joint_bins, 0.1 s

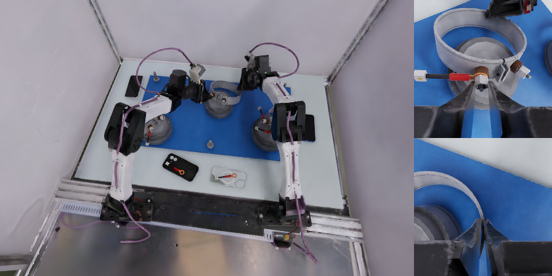R joints 7 145 124 -26 -21 6, 603 -154 61, 58 44 -68, 30 -90 -33, 5. L joints -24 127 88 11 29 -7, 509 -1 114, 54 -75 -38, -68 -66 32, 17. Camera -149 -25 937, 47 3 -88, 3 -100 -1

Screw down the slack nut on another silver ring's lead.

128 128 128 128 128 128 0 126 127 125 130 126 150 0
